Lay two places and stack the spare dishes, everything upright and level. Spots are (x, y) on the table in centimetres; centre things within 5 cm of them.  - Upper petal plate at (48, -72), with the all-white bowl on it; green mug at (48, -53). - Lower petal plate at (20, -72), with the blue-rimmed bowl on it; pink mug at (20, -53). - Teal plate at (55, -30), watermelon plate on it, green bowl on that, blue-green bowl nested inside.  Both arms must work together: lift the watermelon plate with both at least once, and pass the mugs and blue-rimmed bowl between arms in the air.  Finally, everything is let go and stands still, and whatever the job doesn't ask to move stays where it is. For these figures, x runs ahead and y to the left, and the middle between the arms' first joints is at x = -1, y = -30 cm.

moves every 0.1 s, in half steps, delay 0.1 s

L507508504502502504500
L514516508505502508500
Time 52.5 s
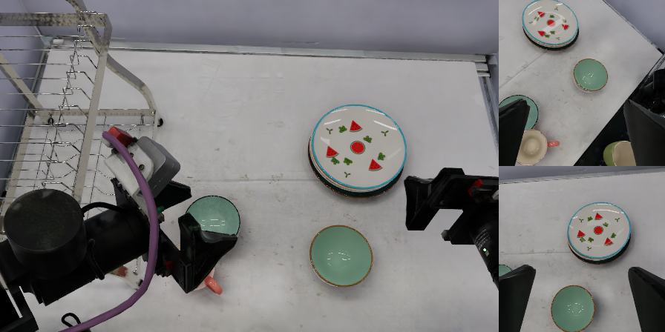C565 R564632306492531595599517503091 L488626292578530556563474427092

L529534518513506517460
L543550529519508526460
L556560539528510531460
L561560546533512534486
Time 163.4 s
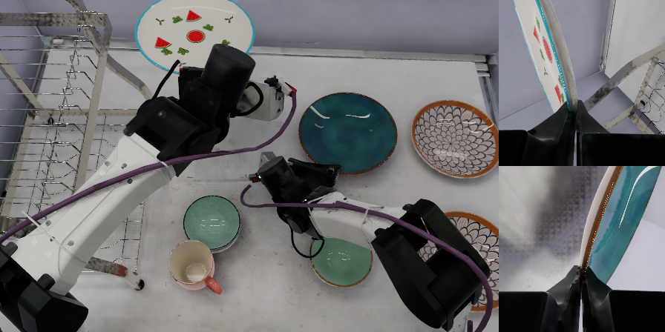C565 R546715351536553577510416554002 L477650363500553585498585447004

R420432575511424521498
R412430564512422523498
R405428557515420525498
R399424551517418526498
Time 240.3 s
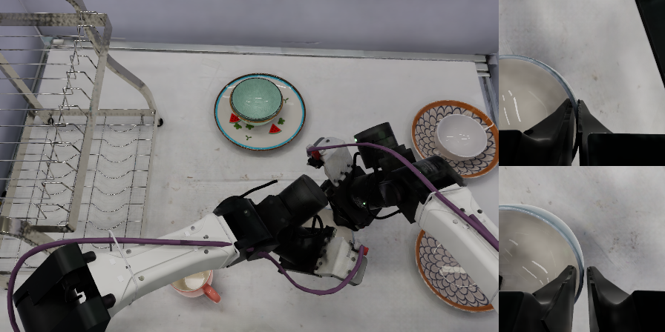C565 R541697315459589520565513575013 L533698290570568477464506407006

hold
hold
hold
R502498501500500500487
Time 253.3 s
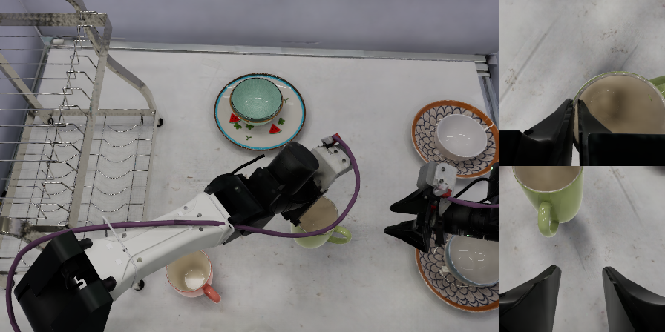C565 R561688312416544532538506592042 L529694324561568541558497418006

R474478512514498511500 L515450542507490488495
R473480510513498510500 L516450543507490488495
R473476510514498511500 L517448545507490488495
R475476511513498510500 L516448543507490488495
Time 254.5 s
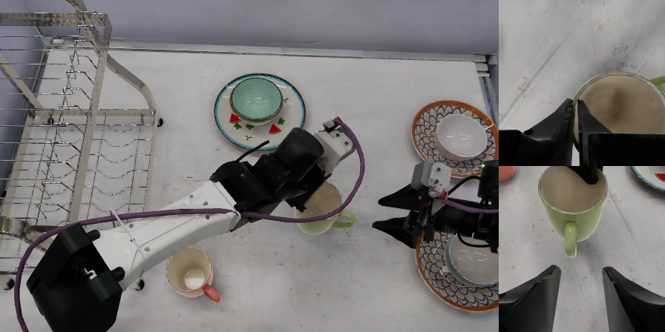C565 R556685313413536534537502593042 L530691330559567545563497422006

L508478507504500493495
L506486501503500495495
L506488501
L504488500
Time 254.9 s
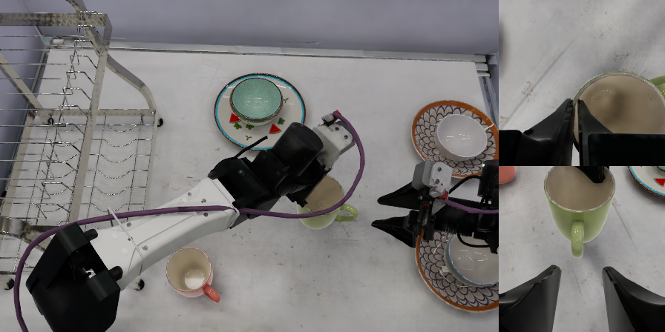C565 R555684314412534534536501593042 L531689331560565546563497423006

L504490500
L503490499
L501492498
L501494498
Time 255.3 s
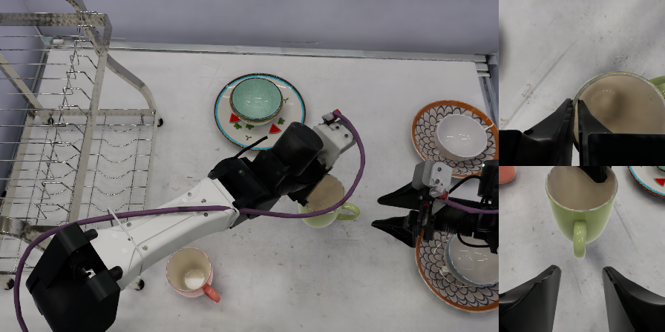C565 R555684314412534534536501593042 L531689331561564547563497423006

L501494498
L501494498
L501494498
L501494498
L501494498
L501496498
L499496497
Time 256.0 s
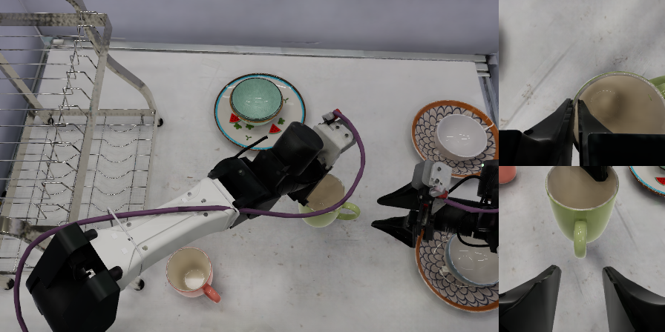C565 R555685313412535533536502593042 L531688332561564547563497423006

L499496497
L499496497
hold
hold
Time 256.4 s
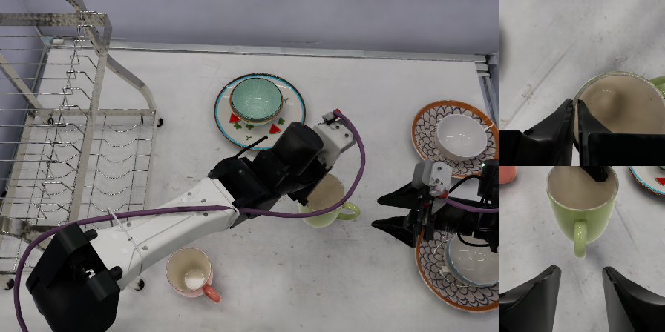C565 R555684314412535533536502593042 L531688332561564547563497423006

hold
hold
hold
L500504500
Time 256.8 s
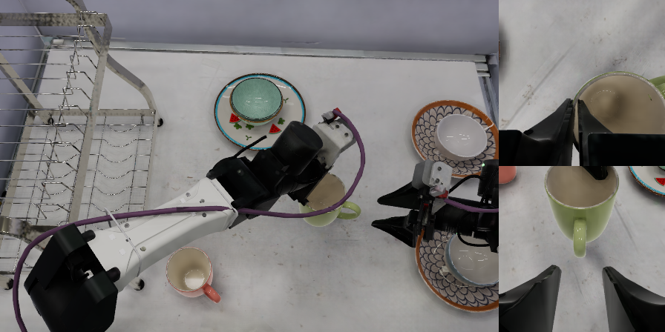C565 R555684314412535533536502593042 L531687331561563547563497423006

L500504500
R493504503497500498500 L500504500
R486508503494500494500 L500504500
R473518510492498493500 L500504500
R467524513491500492500 L500504500
R475526515492502493500 L500504500
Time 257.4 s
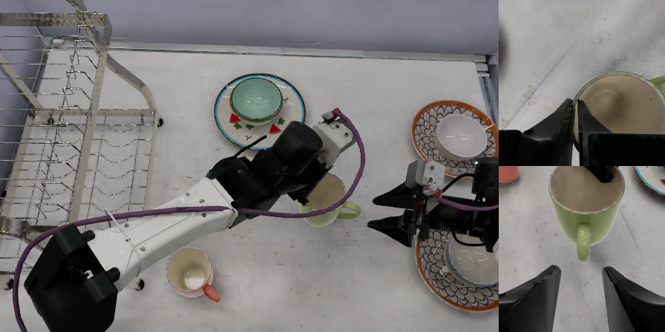C565 R553685314412536531534502594042 L531687331561563547563497423006

R480532514491506495500 L500504500
R485536510490508497500 L500504500
R486538508492506498500 L500504500
R486534508495506497500 L500504500
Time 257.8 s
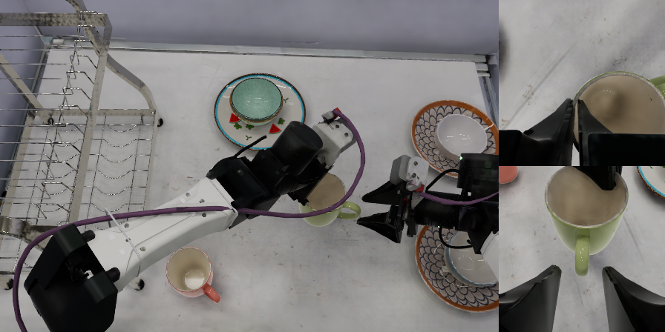C565 R549687315412538529533503594042 L531687331561563547563497423006

R489530507495506497500 L500504500
R489530507495506497500 L500504500
R489530507495506497500
R492528505497504498500
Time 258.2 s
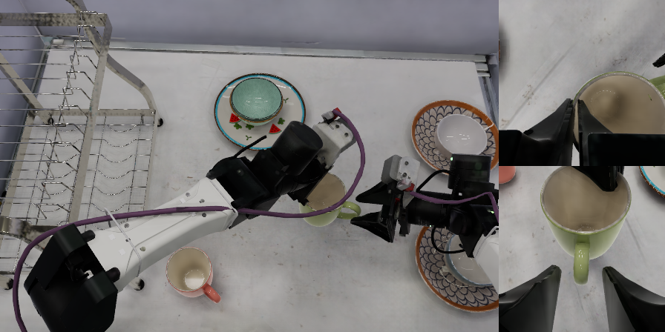C565 R547689316413539530533503594042 L531687331561563547563497423006

R495526501496504500500
R497520501496504500500 L500504500
R498518499496504500500
R499518497494504499500
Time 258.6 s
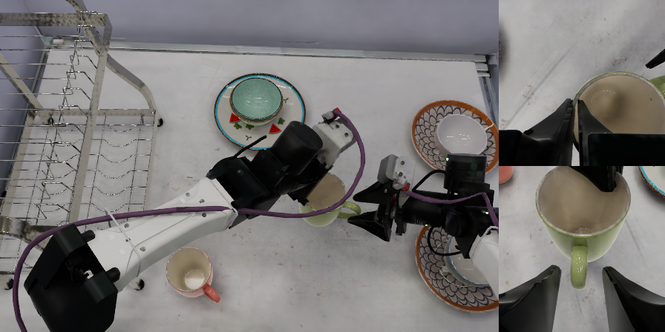C565 R546690317413538530534503594042 L531687331561563547563497423006

R499518497495504497500
R499516497495504497500
R501512498497502498469
R502504501500502500469
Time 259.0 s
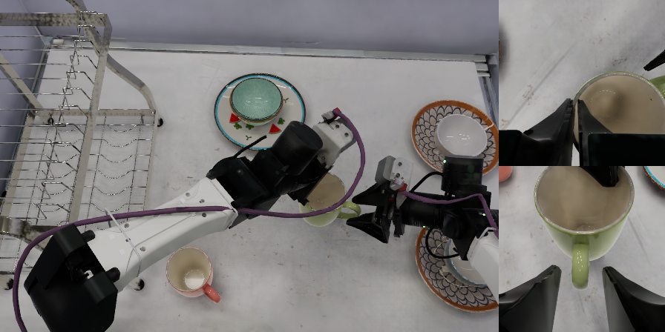C565 R546692317413540530535505594039 L531687331561563547563497423006

R502502501500500500477
L501504498
L501504498
hold
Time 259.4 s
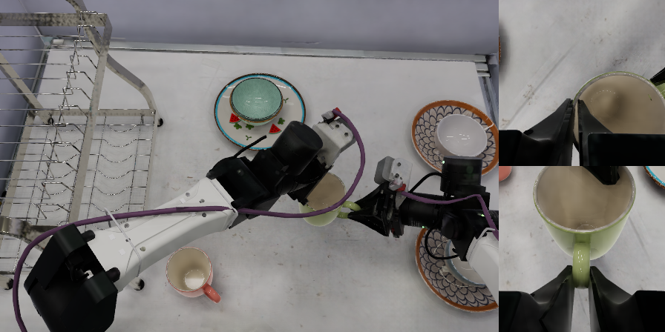C565 R546692317413540530535505594014 L531687332561563548564497423006

R502500501500500500485
R502500501500500500485
R500500500500500500486
hold
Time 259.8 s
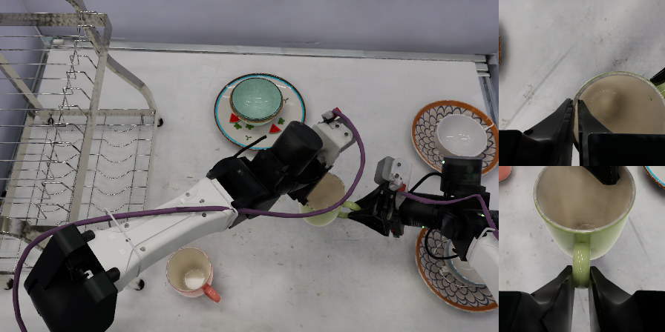C565 R546692317413540530535504594014 L531687332561563548564497423006

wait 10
L500504500500500500525
L498506499500500500525
L498506499500500500522
R498492499 L493508500
R496486500505498503490 L489502503500496504500
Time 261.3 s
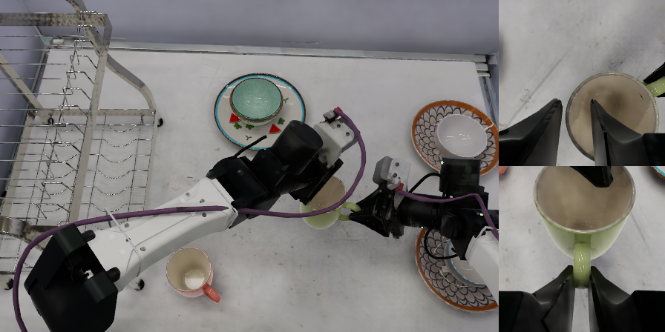C565 R546694317415542531536506593013 L533686331563562546562495422030

R496486500505498503490 L487494502500496504500
R494486499505496503490 L486470503499496506500
R496486500505498503490 L485450502499496506500
R503490511507502504490 L474438496497498510500
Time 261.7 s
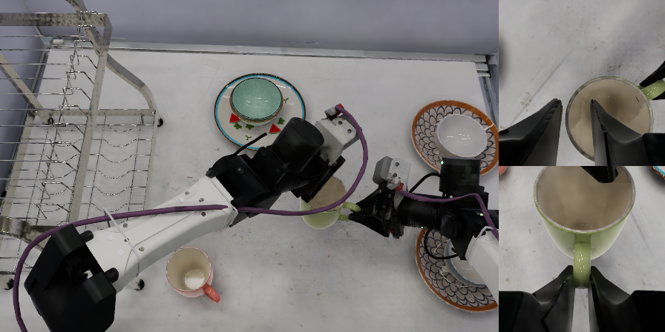C565 R546694317415542531536506593013 L534682332564560547562495422030

R510492522507506504490 L464442490494498513500
R522498548507514504490 L434476474491504523510
R535506570507522504490 L412500463489510526510
R533508569507520504490 L411516465489510526508
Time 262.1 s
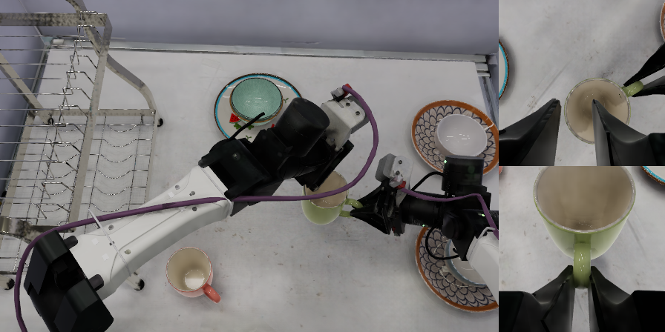C565 R548693319415541534539505592013 L533671331566560546560495420036

R536512576508522502490 L402528462489512526500
R539510579509524501490 L398548457490516529500
R545510588509530501490 L389570447488520532500
R541510576508526498490 L405564456488516528500
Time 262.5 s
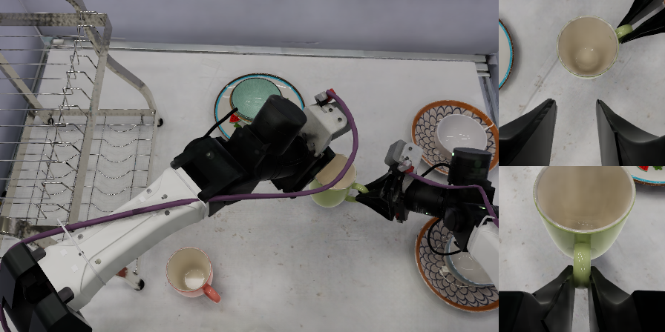C565 R552695328418538542548506588013 L523671327565565540555497417040

R543508580509528496490 L406558458489516526500
R545506583511528497490 L408554456489518526500
R553508595511532497490 L396562449488520528500
R549504586512530496490 L409556454489518526500
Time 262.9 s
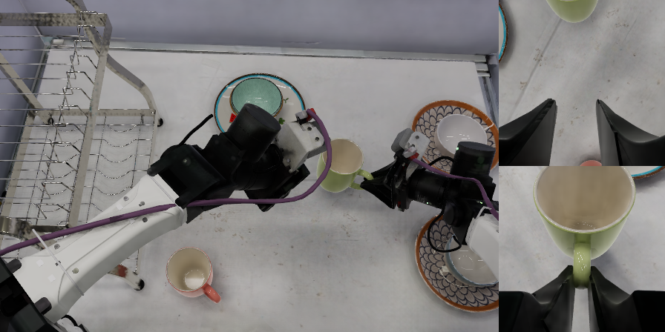C565 R556698335422537550556507582013 L513676322562571533548498412040

R550498591513530494490 L408556451489518526500
R550488596518530494490 L405558448488520528500
R555488606518534494490 L394568440487522529500
R553488595518530494490 L404560449486518527500
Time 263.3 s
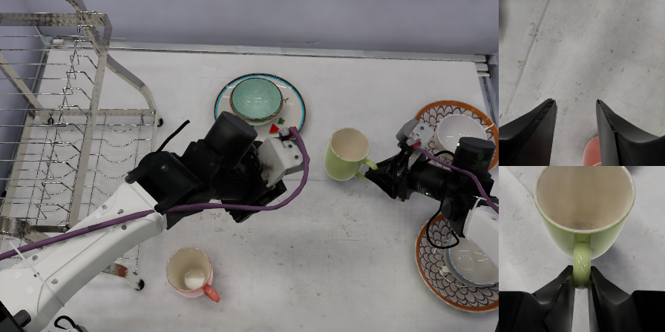C565 R561702343427538558565508576013 L504680318560576526540500408040

R549492586518528494490 L405558448486518527500
R545494581519526493490 L405558445484520526500
R545498581519524493490 L396568437482522529500
R540494573519522493490 L407560441484520526500
